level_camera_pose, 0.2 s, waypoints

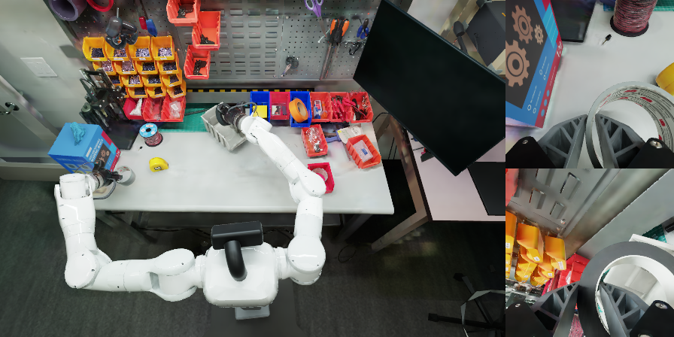R -180 978 885, -63 30 71, 54 83 13, 19. L -668 1095 604, 2 77 63, 100 0 -3, 7. Camera 1189, -2 87 50, 100 2 0
R455745471437530571554583513019 L333774401502577563600500497007

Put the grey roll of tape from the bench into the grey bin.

R451756475437531571554583512000 L333774401502577564600499498000
